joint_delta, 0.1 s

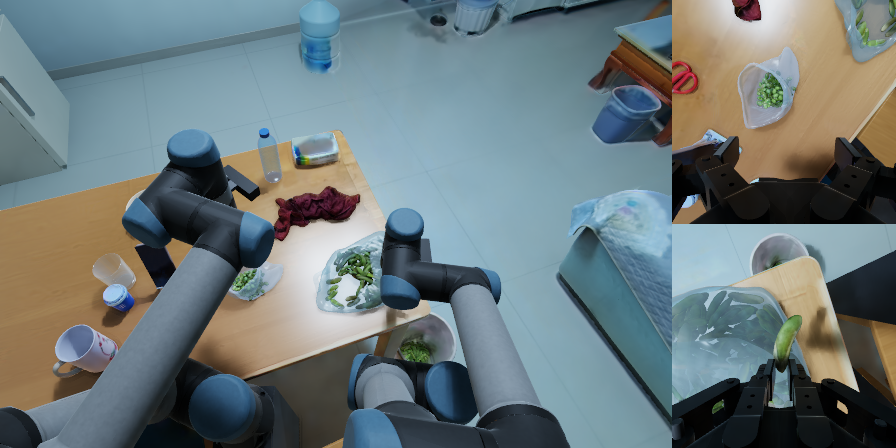R joints -191 -112 145 -123 -91 83, 292 -158 105, 0 -2 -100, -100 9 -1, 13. L joints -205 -116 116 -89 -89 18, 328 226 299, -2 2 -100, -68 -73 0, 85. Camera -116 11 1027, 55 -3 -84, -6 -100 0

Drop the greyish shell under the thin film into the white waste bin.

R254495503507508328500
